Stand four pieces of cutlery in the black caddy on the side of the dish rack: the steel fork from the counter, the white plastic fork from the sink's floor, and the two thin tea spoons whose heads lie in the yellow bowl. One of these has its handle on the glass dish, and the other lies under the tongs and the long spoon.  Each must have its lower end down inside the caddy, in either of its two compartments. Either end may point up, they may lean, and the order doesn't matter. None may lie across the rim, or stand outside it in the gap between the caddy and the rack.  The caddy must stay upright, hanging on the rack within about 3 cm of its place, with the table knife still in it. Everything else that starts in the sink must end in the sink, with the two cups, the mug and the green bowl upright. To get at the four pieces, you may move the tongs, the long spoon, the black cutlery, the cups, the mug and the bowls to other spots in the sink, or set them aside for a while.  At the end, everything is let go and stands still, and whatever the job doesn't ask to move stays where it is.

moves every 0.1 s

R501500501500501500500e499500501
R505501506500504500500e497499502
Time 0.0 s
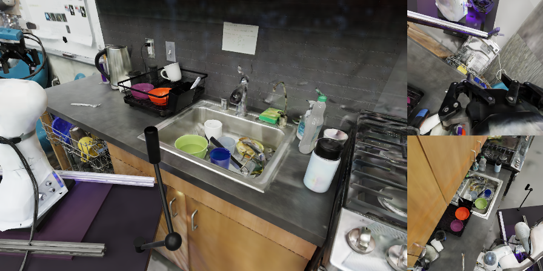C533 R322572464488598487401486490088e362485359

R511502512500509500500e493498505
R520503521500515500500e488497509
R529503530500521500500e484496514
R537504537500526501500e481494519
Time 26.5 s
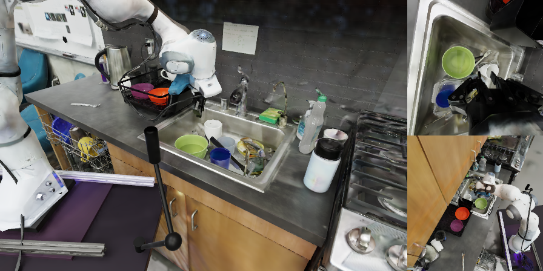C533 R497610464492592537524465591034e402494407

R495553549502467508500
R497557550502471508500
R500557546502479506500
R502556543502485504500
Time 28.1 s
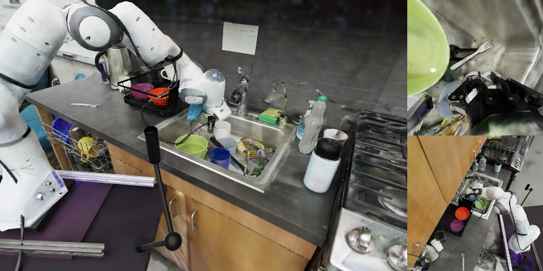C533 R511644488499591542512458590034e424520420

R520500499501517498500
R521500499500518499500
R520500500499517500500
R520500501498516500500
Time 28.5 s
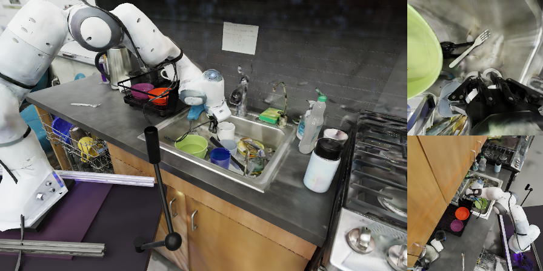C533 R516644487506591541527459587034e423521421

R517500501499512499500
R514501501499510499500
R505502498499506500500
R497502494499504501500
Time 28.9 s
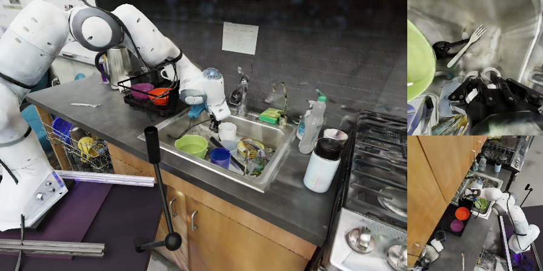C533 R518644487510591540535460584034e423521423

R485502487499503505500
R474502480499503508500
R462501471498503512500
R453497466498503515500
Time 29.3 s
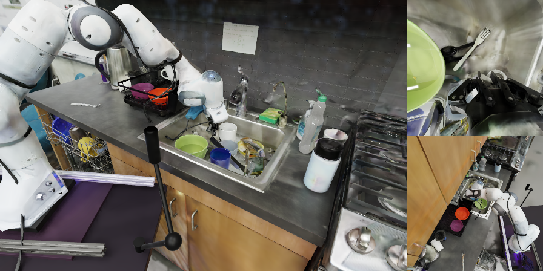C533 R514646484505592538540463584034e422520422

R451492464499503515500
R453489464499503514500
R458488468500502511500
R463488471500502509500
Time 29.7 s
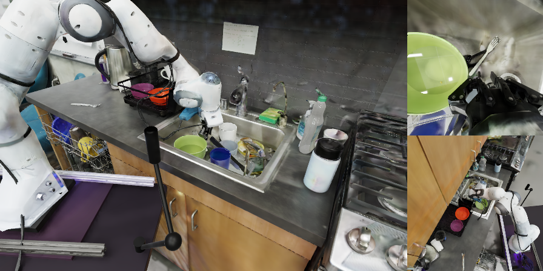C533 R505646475496593536546470583034e420515419

R469490477501501506500
R473491480501500505500
R477493488501502505500
R480495494502505506500
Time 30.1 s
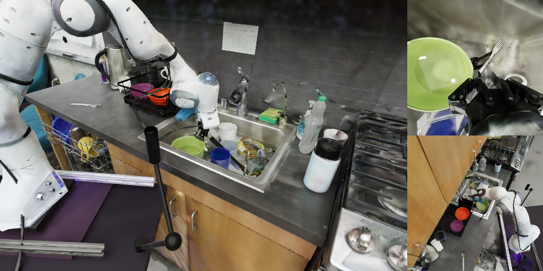C533 R501646470494593535549472582034e419512416

R483497505502512510500
R484500512503517514500
R486503522503525519500
R490507531504531523500
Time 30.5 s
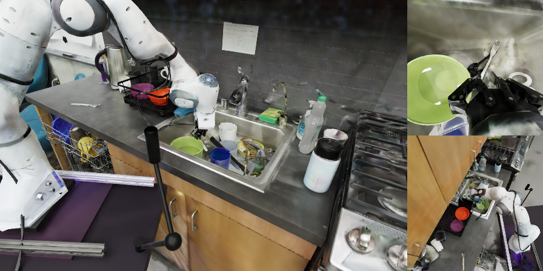C533 R497646473489592538567478571034e419512417

R495509535503532523500
R499510535503531521500
R501510529503525518500
R501508524503520515500
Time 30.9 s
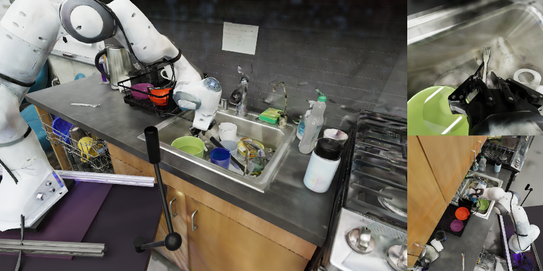C533 R496649481485589544588492547034e421516420

R501504517503512510500
R502500511503507506500
R501498508502503504500
R499496507502502503500
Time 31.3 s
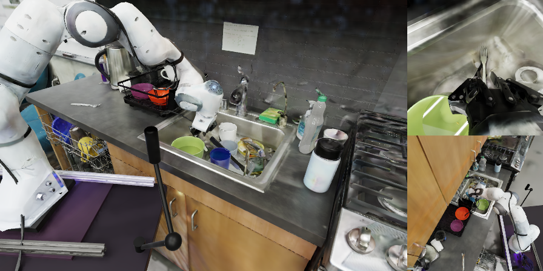C533 R497650483484588545592496539034e422519420

R499496506502501503500
R498497506502500502500
R499498504
R500499502
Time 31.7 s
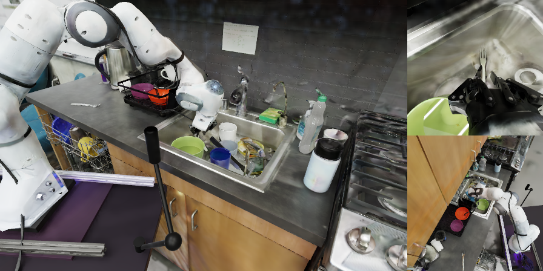C533 R497649485483587547592498539034e422519421

hold
hold
hold
hold
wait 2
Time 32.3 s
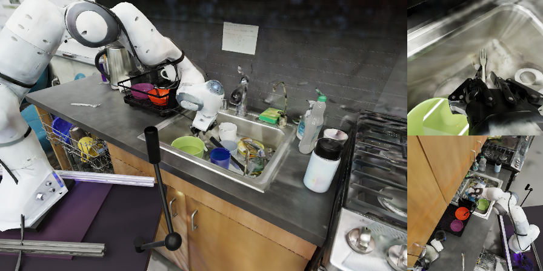C533 R497649485482587547592498539034e422519421

R499501501
R499502501500499500500
R498505503501498501500
R497507504501497501500
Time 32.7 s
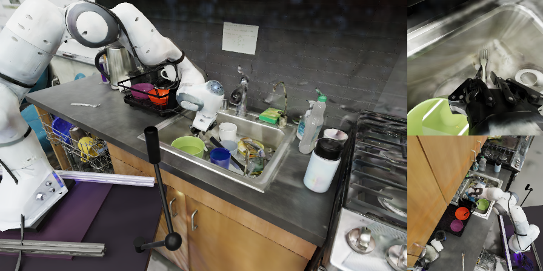C533 R496650485481586547592498540034e422520421

R497509505501496501500
R497511507501496502500
R497512508501496502500
R497513508500496502500
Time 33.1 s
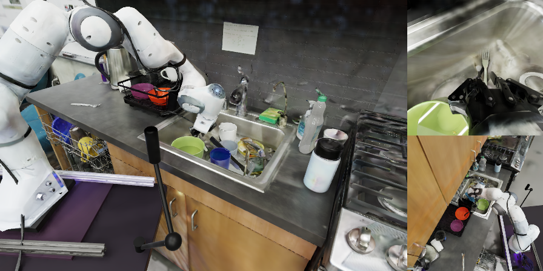C533 R495653486478586547590499543034e424522422

R499515508500496501500
R499515507500496501500
R501515506500497500500
R502514505
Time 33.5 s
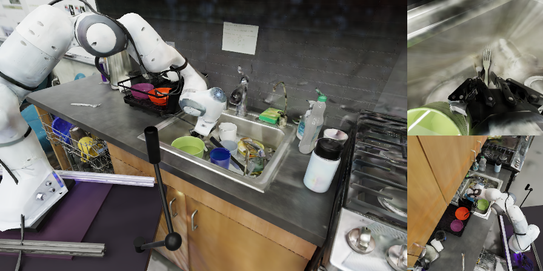C533 R494657488476585547589500546034e425526423

R502512503
R502509503
R502506502
R501505501
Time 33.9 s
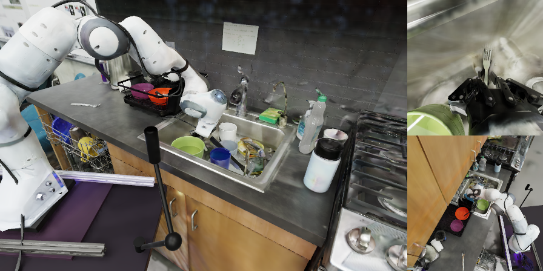C533 R495658489476585547589500546034e426528424

R501505500
R500505500
R500505500
R500505500
R500505499
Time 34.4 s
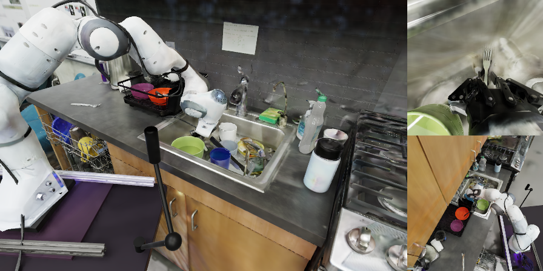C533 R495659489476585547588499547034e426528424

R500505499
R500505499
R500505499499501500466
R500505499499501500466
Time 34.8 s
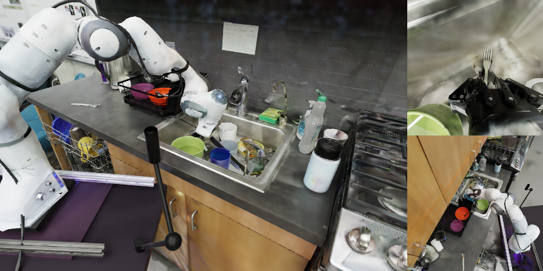C533 R495658489475585547588499547025e427528423

R500505499499501500469
R500505498499501500480
R501506497498501500490
R501505497498501500493
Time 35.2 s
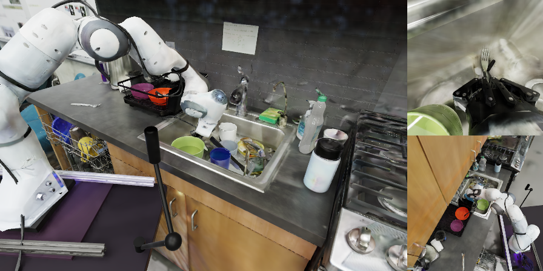C533 R495658490475585547588499547008e427528423

R501505497498501500493
R501505497499501500493
R500505497
R500505497
R500505497
R500505497
R500505497
R500505497
R500505497
R500505497
R500505497
R500505497
R500505497
R500505497
R500502497
R500498496
R500491493498502499493
R501483490498503498493
R503473485498501495493
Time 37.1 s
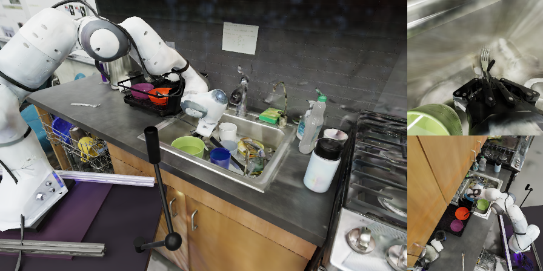C533 R496658489476585547588499547008e426527422

R502463480498498492493
R500454475498491487493
R497449472498484483493
R494447470498475479493
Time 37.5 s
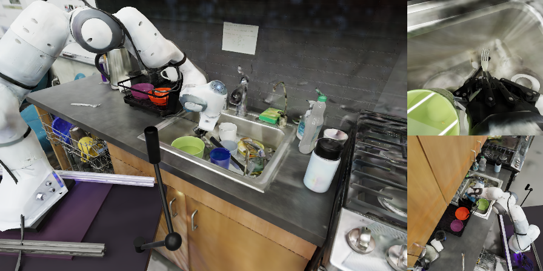C533 R500650485483588544582488556008e424521420

R491448468498468477493
R489445466496467477493
R487443464496469477493
R485436462494476479493
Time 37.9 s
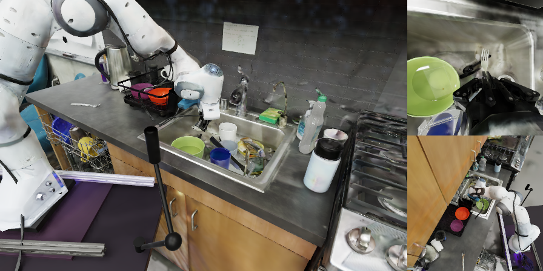C533 R501637478491592537556474579008e417510416

R483431460493483481493
R481422456491492483493
R479417453490499485493
R476412457488503485493
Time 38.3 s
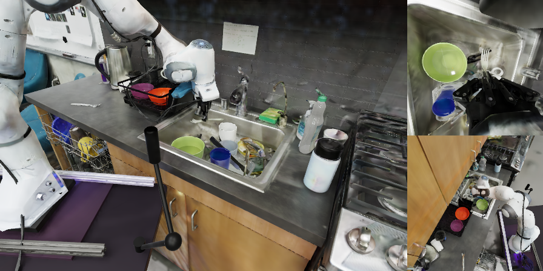C533 R502617468504596527542474587008e405497410

R472411462486506484493
R468411474483506482493
R465412484481505479493
R461417497478504477493
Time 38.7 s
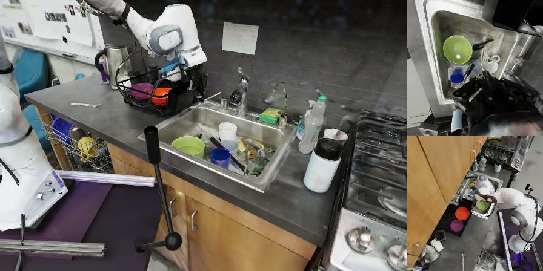C533 R499591462525597507540483590008e388487403

R459421505477504476493
R457435516480506474493
R458447524483507472493
R460467528489507474493
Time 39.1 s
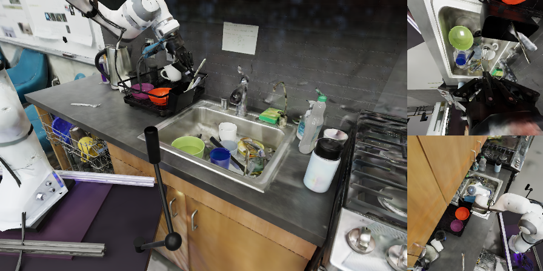C533 R489572471551585485540493591008e376483400

R464481529493508476493
R471493523498507481493
R477499518500507485493
R486501507501505491493
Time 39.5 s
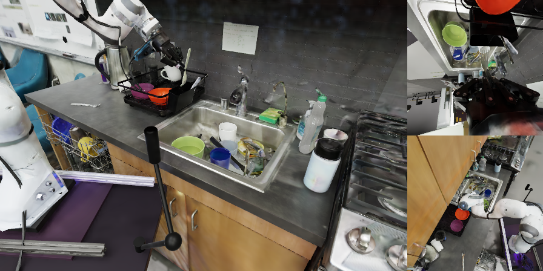C533 R481569481566572479542488590008e374483403

R492501499500504495493
R496499493500503498493
R497497492
R496496492
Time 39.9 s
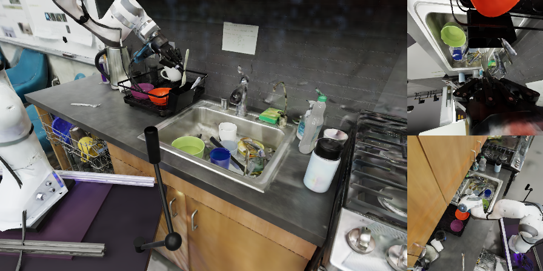C533 R480570482567571478544486589008e374483404

R496496493
R496496494
R496496495
R496496496
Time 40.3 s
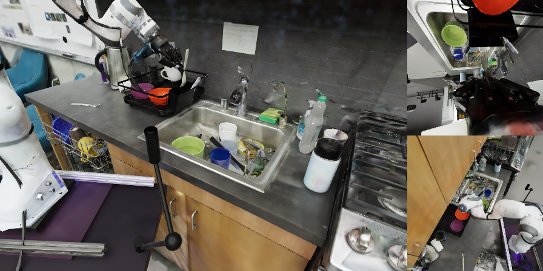C533 R480569481567571477545486588008e374483403

R496498497
R497500497
R498501497
R499502498
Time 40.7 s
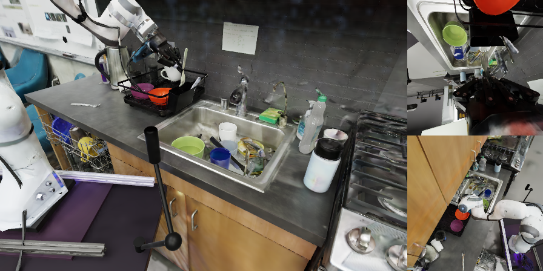C533 R479569480567570477545486588008e373483402

hold
hold
hold
hold
R501500502
R501500502
R501500502
hold
hold
R501500502
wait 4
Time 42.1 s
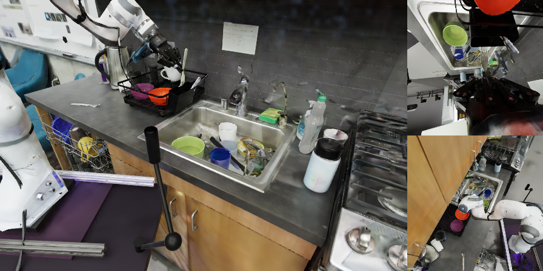C533 R479569480567571477545486588008e373483402

hold
R500503502
R499507503
R498514505
R496520506
R495528508
R494533509
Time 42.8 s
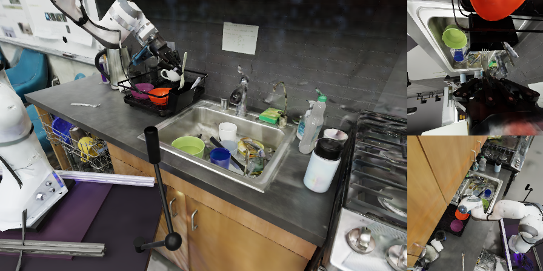C533 R478574482567571477545486588008e374483404

R493536510
R492537511
R493534510
R494530509
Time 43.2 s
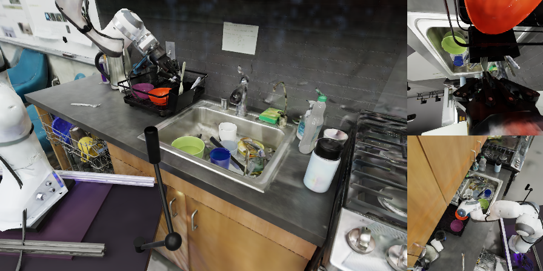C533 R476584485566571477545486588008e377485408

R495524507
R496519505
R497512504
R498506502
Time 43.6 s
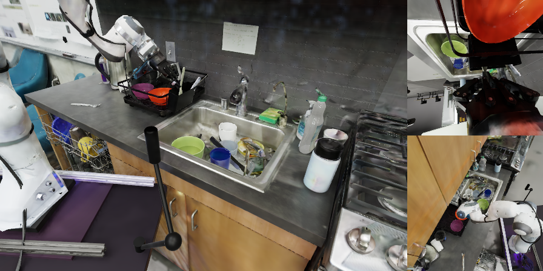C533 R475589486566571477545487588008e379486411

R499503502
R499502502
R499502502
R499502501
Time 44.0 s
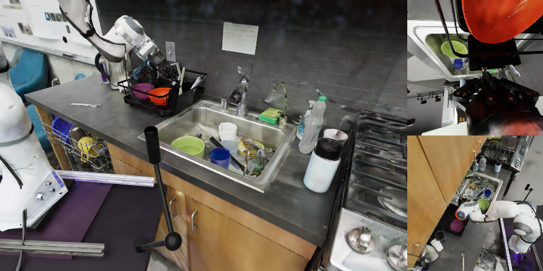C533 R475589486567571477545486588008e379486411

R499502501
R500502499
R501502498
R501501498
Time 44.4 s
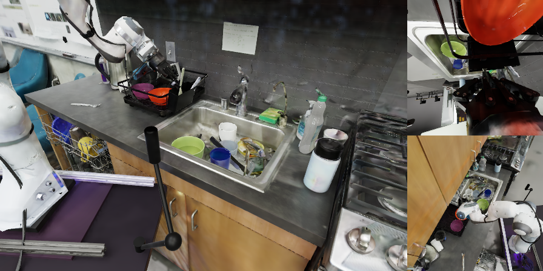C533 R475589487567571477545486588008e380486411

R501500498
hold
hold
hold
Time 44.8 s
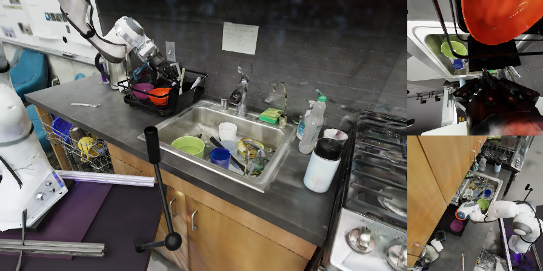C533 R475589486567571477545486588008e380486411

R499499499500500500520
R499499499500500500520
R497496499500500499519
R494493500500500500509
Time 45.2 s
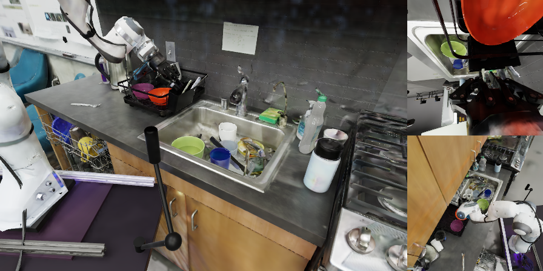C533 R475589487567571477545486588027e379486411

R489483502500500500518
R484474503500500500518
R474462501500500501515
R464454499500500504506
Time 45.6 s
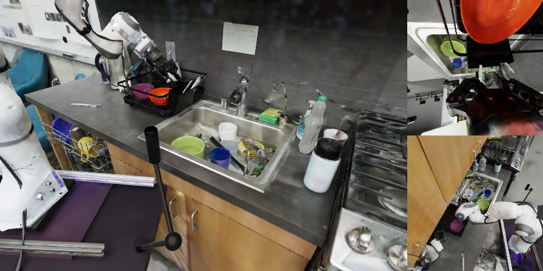C533 R471583489568570478544485588046e376485409

R453449494500498508500
R445448488500497511500
R435455484501495515500
R429463482502494518500
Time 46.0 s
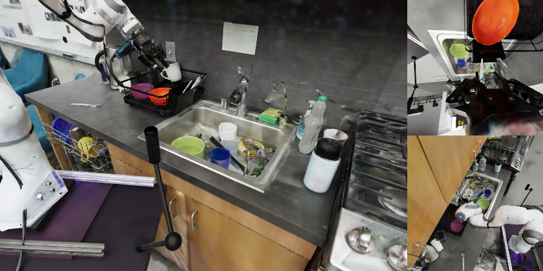C533 R457569489561577481543487589046e366482400

R423478487502493521500
R421489494503492522500
R420503506503492523500
R420513516503491523500
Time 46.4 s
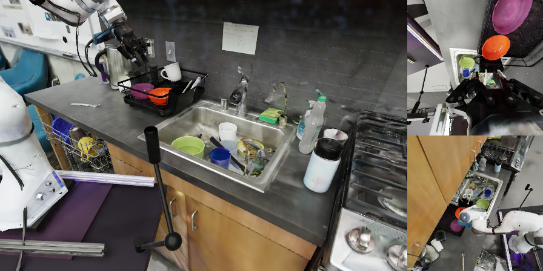C533 R434566489545589488540492592046e357481391

R420520524503491524500
R421523529504491524500
R422524531504492524500
R423524534504492524500
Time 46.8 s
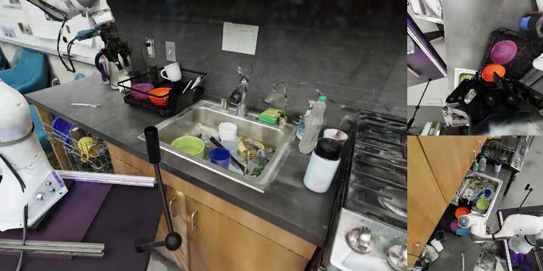C533 R411572497524597495534497594046e356481391

R423525536504492524500
R424525539505491524500
R426528540505492523500
R429531539505492523500
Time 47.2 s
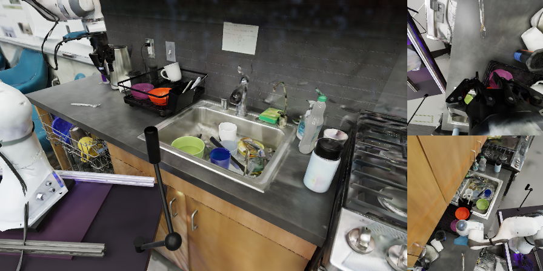C533 R388581506503600499528500596046e358481395

R432538536505493521500
R434543533505493520500
R437550529504494518500
R439556524504494517500
